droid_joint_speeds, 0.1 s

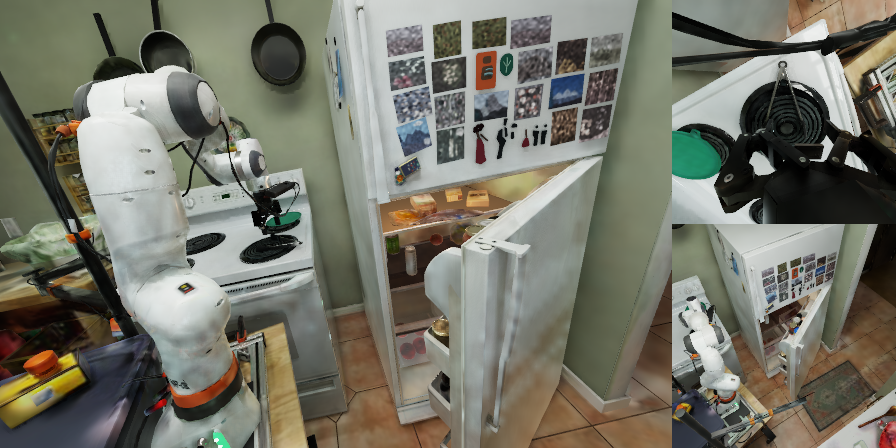R joints 37 5 34 -119 -5 125 -68, 191 531 92, 1 0 -100, -64 -77 -1, 88. Camera 200 -450 439, 23 90 -36, 94 -31 -16

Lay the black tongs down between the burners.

[-0.02, 0.01, 0.02, 0.01, -0.01, 0.00, 0.01, 0.00]
